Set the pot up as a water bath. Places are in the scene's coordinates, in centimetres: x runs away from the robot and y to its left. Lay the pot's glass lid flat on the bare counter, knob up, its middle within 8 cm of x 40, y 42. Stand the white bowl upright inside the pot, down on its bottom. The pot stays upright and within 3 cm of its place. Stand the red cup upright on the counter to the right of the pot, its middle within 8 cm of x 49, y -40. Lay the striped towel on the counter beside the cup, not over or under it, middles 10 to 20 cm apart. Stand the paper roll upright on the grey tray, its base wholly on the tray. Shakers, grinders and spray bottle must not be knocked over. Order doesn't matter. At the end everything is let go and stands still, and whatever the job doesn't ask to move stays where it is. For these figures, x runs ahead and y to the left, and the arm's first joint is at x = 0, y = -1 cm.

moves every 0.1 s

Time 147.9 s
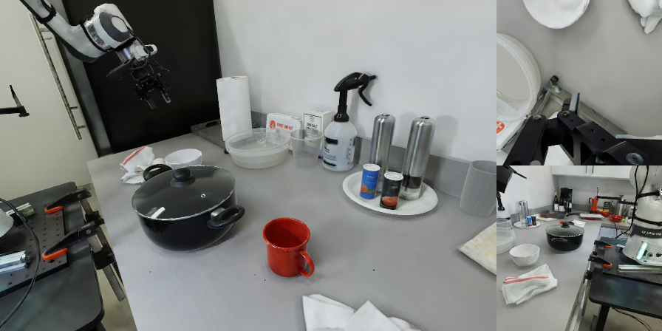C526 R411549488531595501412529539081e359426391

R476507494500500497500
R475508492500500497500
R471510489499499496500
R478506494500500497500
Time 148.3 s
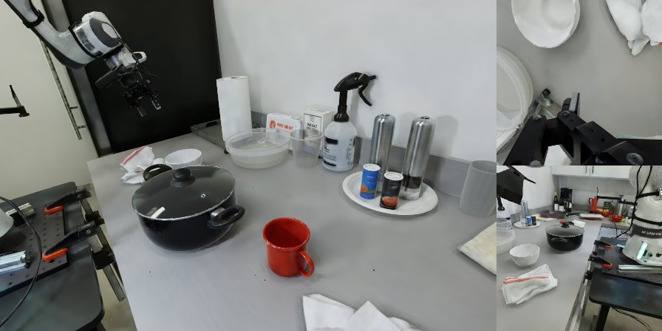C526 R402553483533594497412532536081e356425389

R476507494500499497500
R475507493499499497500
R471510489498499497500
R477506494499500497500
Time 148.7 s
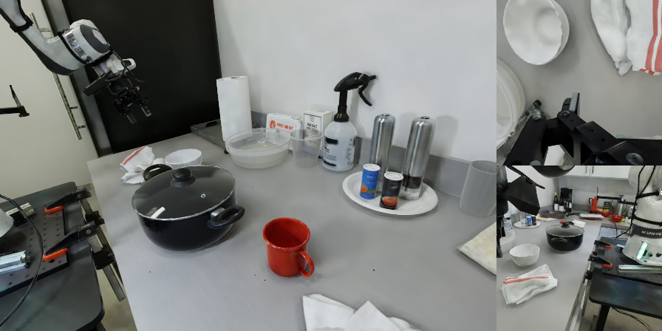C526 R394558477535593494412535532081e354424389

R475507494499500497506
R473508493498500497506
R470509491498500497505
R475506495499500497500
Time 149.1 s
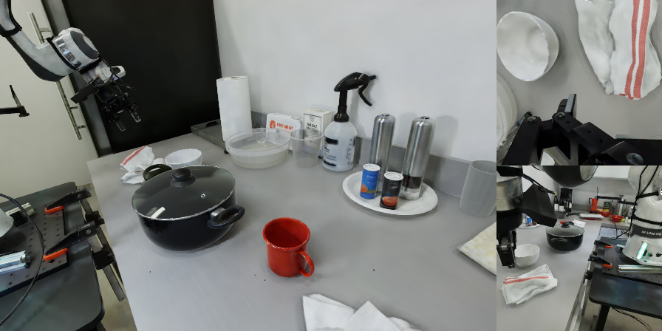C526 R385562471537592491412538529087e351424388

R478505498500500497500
R482503500500500497500
R484502501
R486501502500501498500
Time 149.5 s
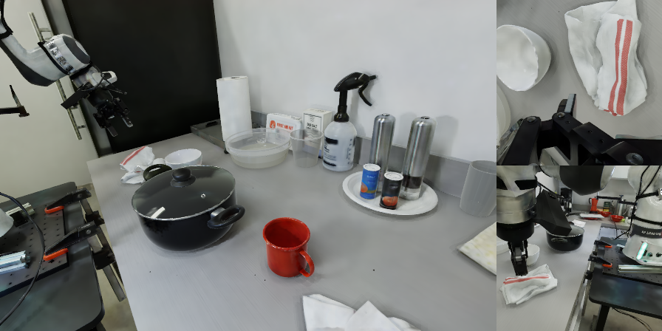C526 R379565468539592488412540526087e349424388

R488500504
R491499506
R492499507502501498500
R492499508
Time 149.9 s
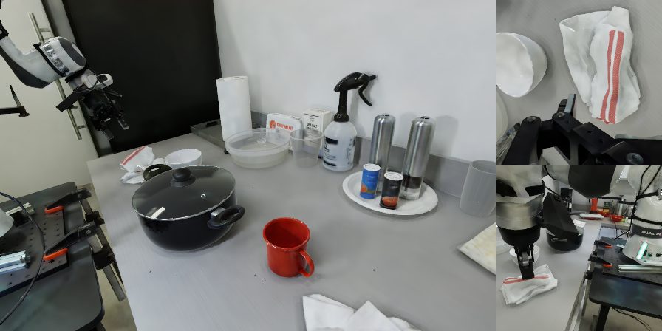C526 R376566465539591487412541525087e348424388

R492499508501501498500
R492499508
R494499510
R496498511502501499500
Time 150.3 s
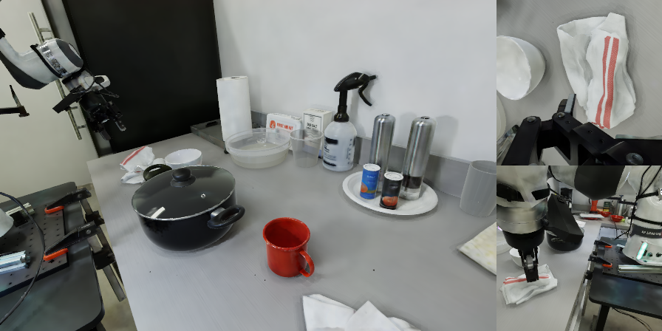C526 R374567464540591486412542524087e348424388

R498498512503501499500
R499497513503501499500
R500497513503501499500
R500497513503501499500
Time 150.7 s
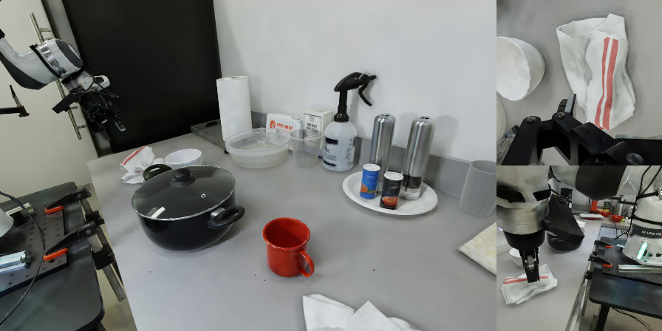C526 R374567464540591486413542524087e347424388

R500497513503501499500
R500498512
R500499509
R500501506
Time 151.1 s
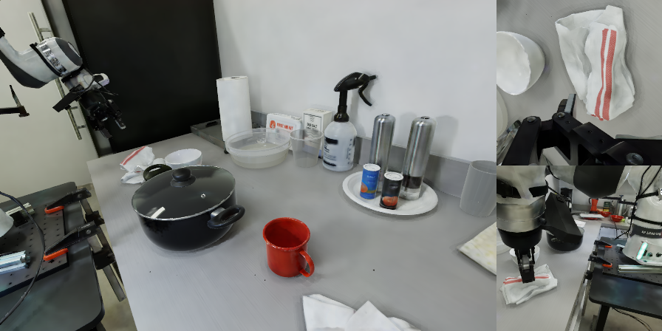C526 R374566467540591488413542526087e347424389

R501502503
R501503501
R501504500
R501503500
R501503501
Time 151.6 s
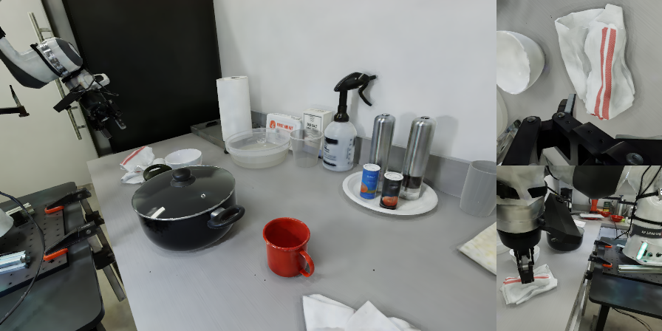C526 R374566467540591488413542526087e347425389

hold
hold
hold
hold
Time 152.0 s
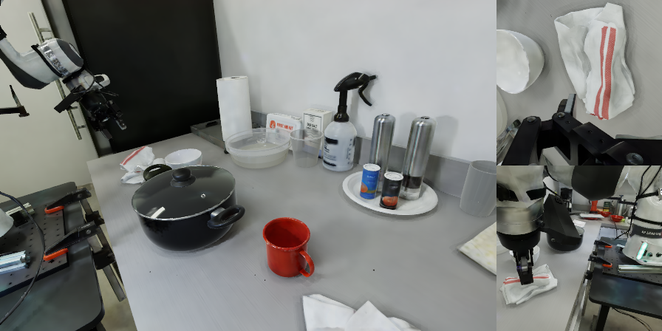C526 R374567467541591488413542526087e347425390

hold
R505514499
R509528499
R512539499
R516546498
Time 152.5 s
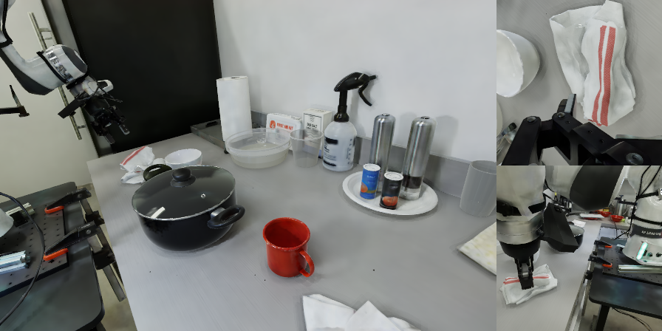C526 R376573467540591488413542526087e348428394

R518548498
R517541499
R519540499
R520540499
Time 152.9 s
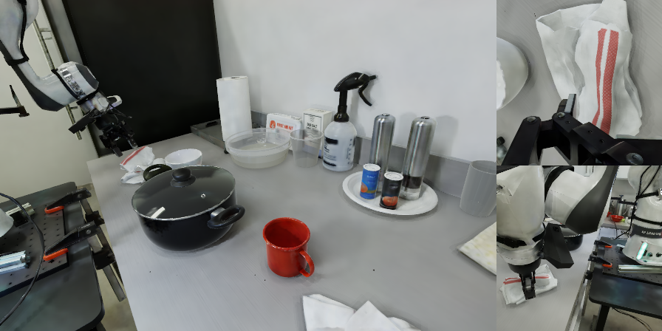C526 R380586465540591488413542526087e348434402

R518533500
R515528500
R513522501
R510516502
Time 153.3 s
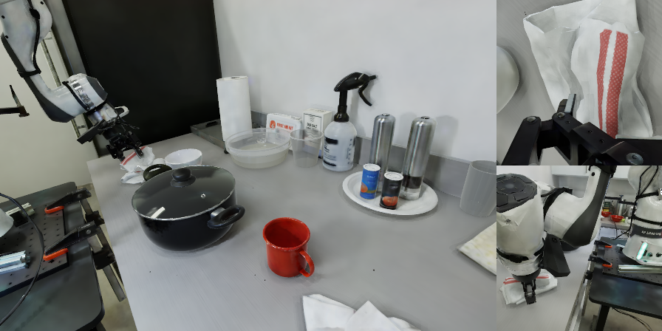C526 R384595464540591487413542525087e349440408

R509512502
R508508502
R507506502
R506503502501499499460
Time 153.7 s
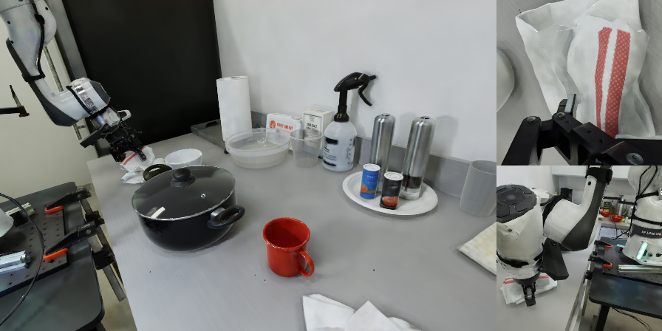C526 R385598464540591487413542525086e349442410

R505501502501499499460
R504500501501499499460
R503499501501500500460
R503499501501500500460
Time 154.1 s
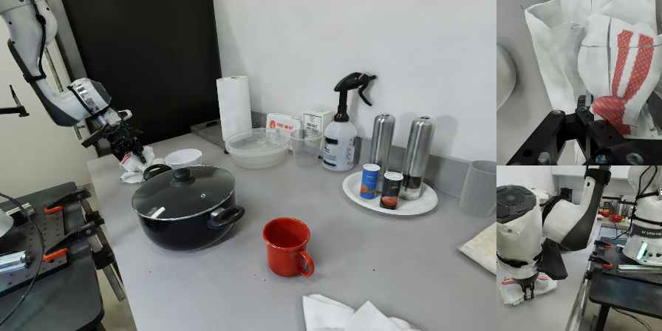C526 R386598465541591488413542525056e349442410

R501501499500500500460
R500502497500500500460
R500502498500500500460
R500502497500500500460
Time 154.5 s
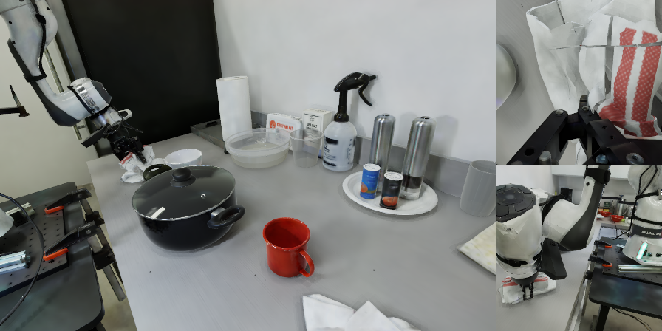C526 R386598466540591488413542525054e349442410

R500501497
R500501497
R500501497
R500501497
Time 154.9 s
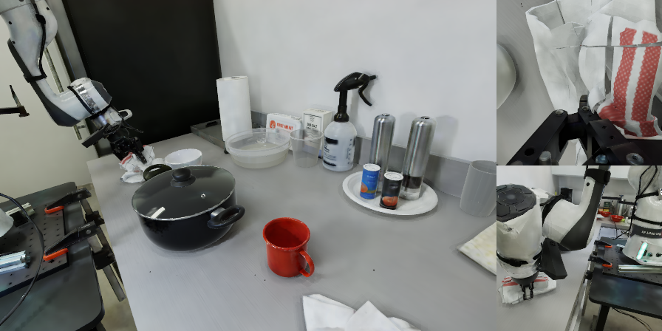C526 R386598466540591489413542525054e349442410

R489491500
R478481503
R479458502
R482435501
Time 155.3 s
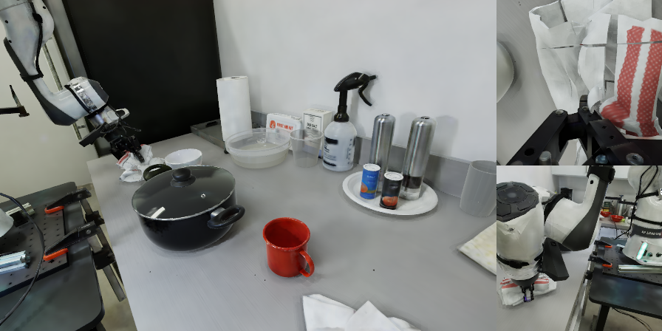C526 R383595467541590489413543524054e348440408

R489416499
R494427496
R496423492
R496445489498500503490
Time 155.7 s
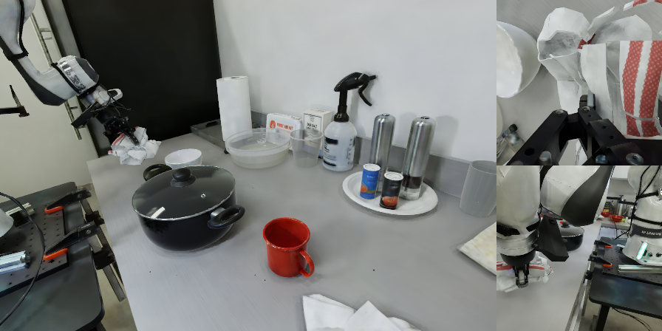C526 R383578468543590490414544526054e348431398

R494462490497500503490
R494476491497500503490
R494485492497500503490
R495487494498500502490
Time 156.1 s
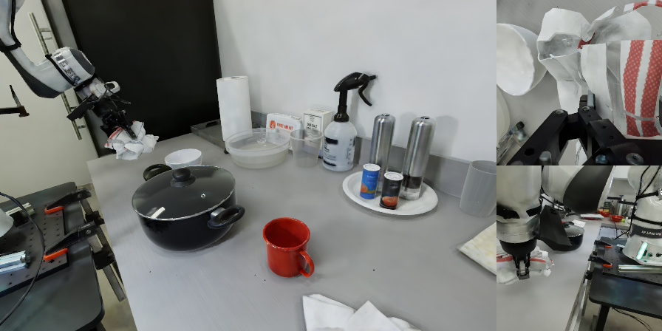C526 R382573467542590490414543526054e349428394

R496487495498500502490
R497487497
R498489498
R500493498
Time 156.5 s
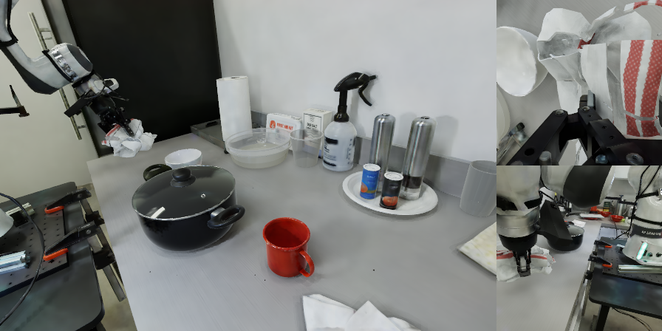C526 R381570466541590488413543525054e349426392

R500497498
hold
R500503500
R500503501
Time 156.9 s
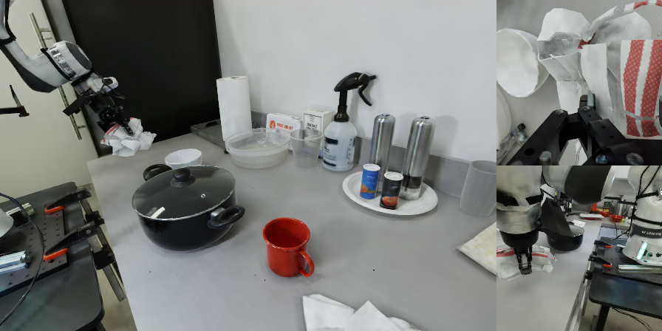C526 R381569465541591488413542525054e350425390

R500502502
R500502502
R500502502
R500502502
R500502502
R500502502
R509482498
R517461494
R529455489
R537453484500501500490
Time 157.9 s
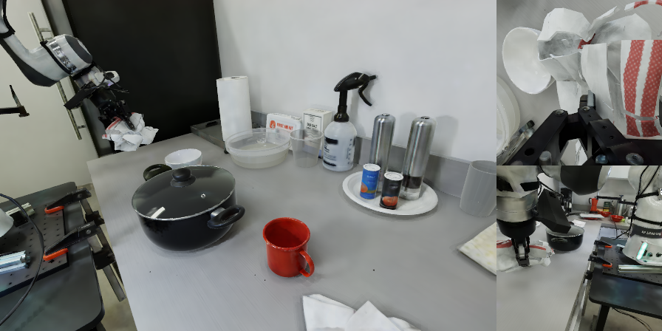C526 R386563465541590488413543525054e351423386

R540459478
R529473479
R528479477500501501490
R530481477
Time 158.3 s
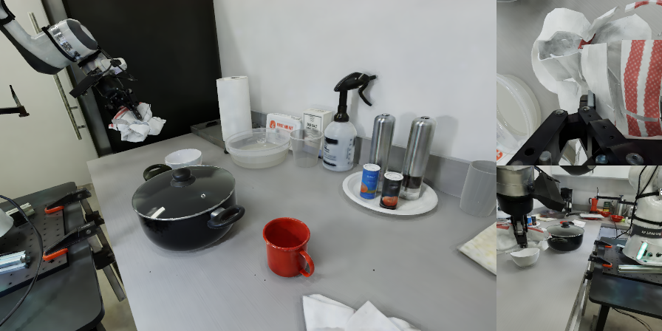C526 R396555461540591487414542527054e354420379

R536480476
R530482480
R533482480
R535483479500499499490
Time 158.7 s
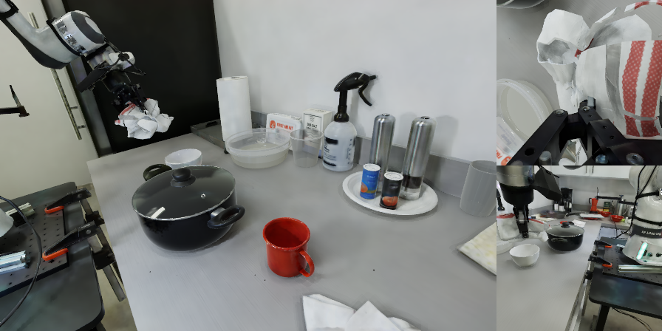C526 R406551456539591486414542529054e357418374

R540483478
R533486482
R535487482501499499490
R536489482
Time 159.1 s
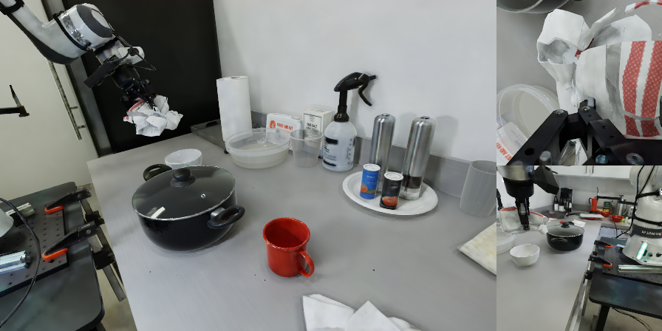C526 R416548451539591485414542530054e359418371

R542490480
R534491485
R536493485502498498490
R537494486502499498490
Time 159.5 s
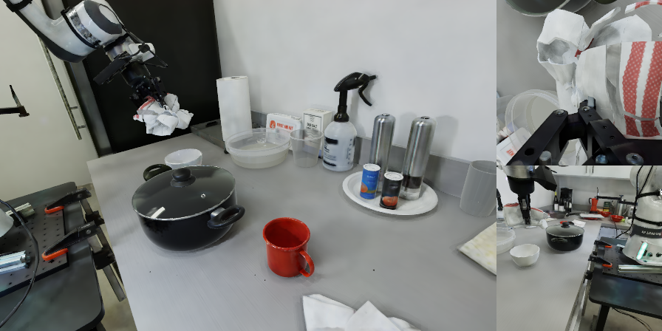C526 R427547446538591484414541531054e361417369

R543494484
R535495488
R539495489
R542495490501498498490
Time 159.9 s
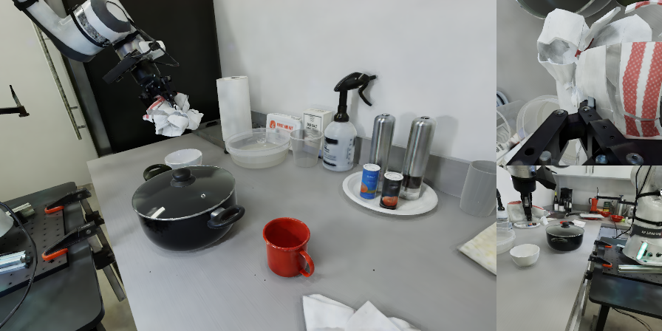C526 R437546441538591485415541532054e363417368

R548496490
R541497493
R543499493
R544501493500499498490
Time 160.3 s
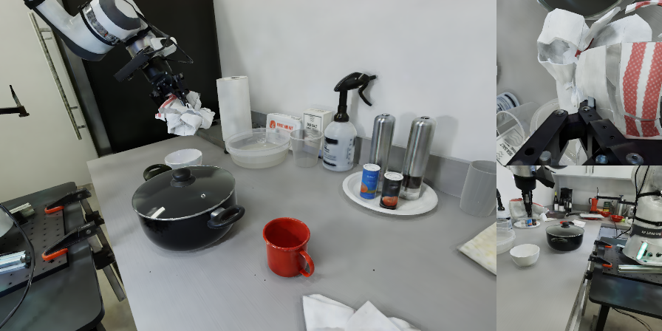C526 R447545436538591485415541532053e365418369

R549501491
R541501494
R542501494
R544501493500500499490
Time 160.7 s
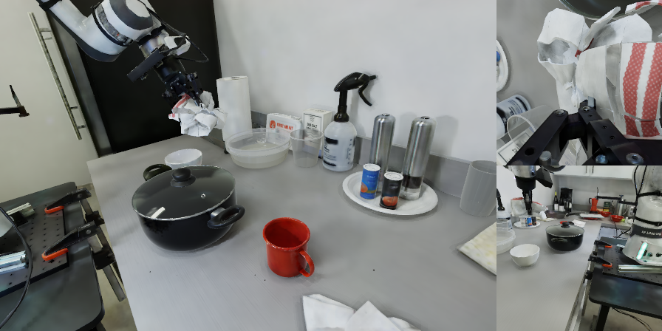C526 R458545432539591484415542533053e368419371

R549501491
R541501494
R543501493
R545501492501500499490
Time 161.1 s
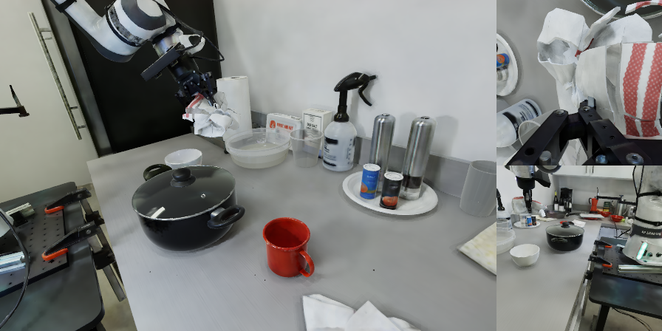C526 R469545428538591484415541534053e371421374

R550500490
R542500492
R543502491500500498490
R544504489
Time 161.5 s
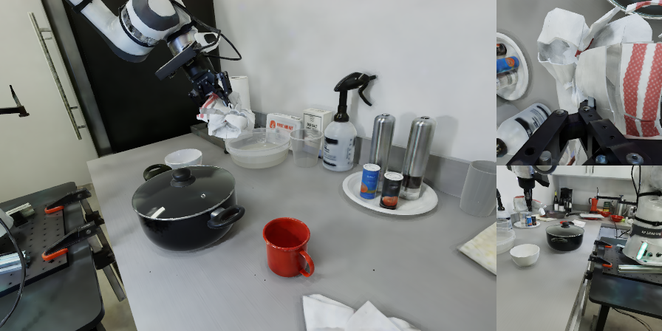C526 R480546424537591484416541535053e376423376

R548505487
R540504490
R540508488500500498490
R540511487
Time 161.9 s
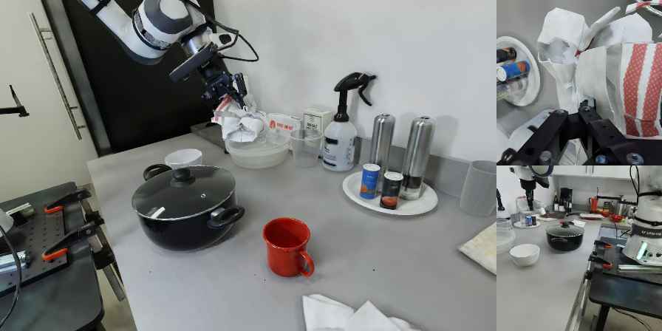C526 R490547418538591483416541536053e380426378

R543514483
R536511488
R536514485500499499490
R535516484
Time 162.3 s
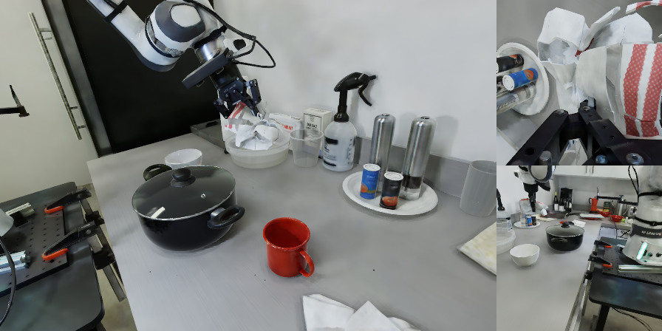C526 R499551412537591482417541537053e386430380

R538519481501500499490
R532516486
R531519483
R530521482
